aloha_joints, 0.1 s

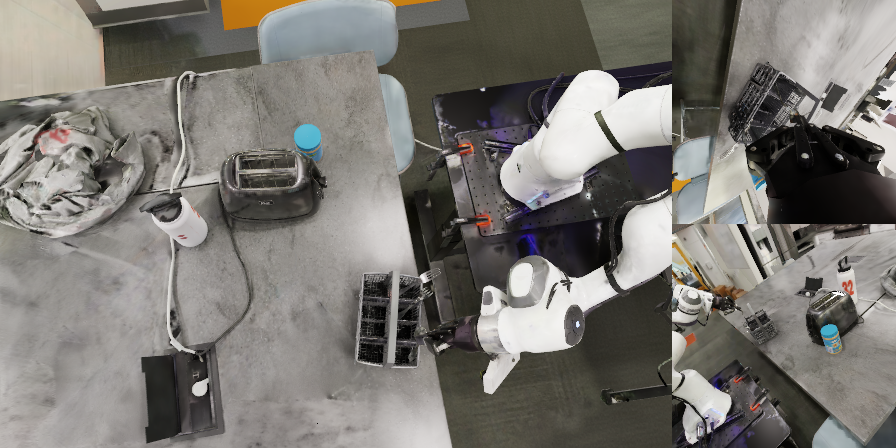R joints -38 -37 92 -144 -3 164 132, 403 379 227, 65 -8 -75, 72 37 58, 5. Camera 602 407 1423, -5 -26 -97, -98 17 0
[-0.656, -0.645, 1.604, -2.518, -0.046, 2.857, 2.301, 0.06]

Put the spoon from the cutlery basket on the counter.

[-0.491, -0.622, 1.405, -2.478, -0.044, 2.720, 2.235, 0.00]
